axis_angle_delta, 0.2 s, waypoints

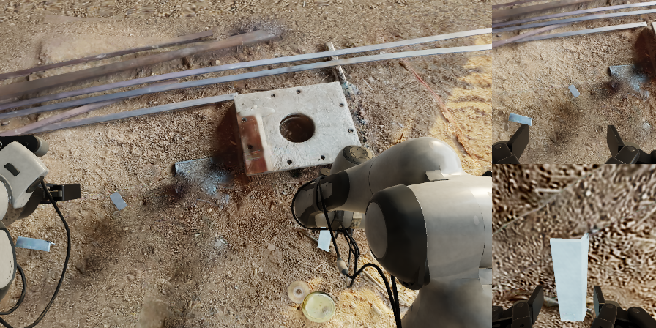R 387 -264 17, -14 6 -99, -34 -94 -1, 60. L 353 336 427, 49 0 -87, 0 -100 -1, 89. Camera -1 -16 1128, 49 -3 -87, -6 -100 0

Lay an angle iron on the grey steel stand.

right position: 0.2 -0.6 -0.2; rotation: -0.39 -0.39 0.84 2.2; gripper: 2.0
